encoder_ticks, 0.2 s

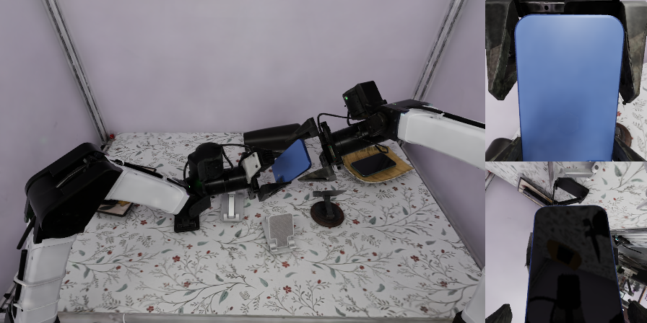R joints 22 103 88 -40 -58 99, 339 -106 242, -3 90 -44, -84 -26 -48, 94. L joints -46 122 71 51 27 27, 349 -72 200, 29 -96 1, -85 -26 -47, 72. Camera -172 1 668, 76 3 -65, 3 -100 -1
2301,3222,3054,1593,1389,3169,94,1530,3435,2857,2624,2356,2358,72

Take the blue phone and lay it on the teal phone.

2300,3228,3052,1594,1390,3168,94,1529,3439,2861,2621,2353,2359,30
